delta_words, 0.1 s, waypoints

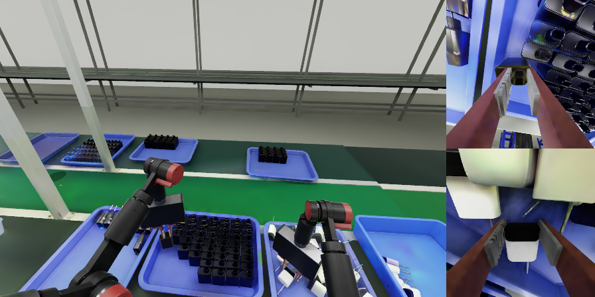R 230 686 345, 0 100 -1, 67 0 -75, 37. L -195 613 435, 0 100 -1, 97 0 23, 17. Base. Camera 709, 0 51 86, 100 -1 0

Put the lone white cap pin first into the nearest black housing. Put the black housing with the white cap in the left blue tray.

R right 1 up 20 tipaway 0 close 37 L right 4 up 56 near 5 tipaway 1 cw 4 tipright 3 close 17 B500500500
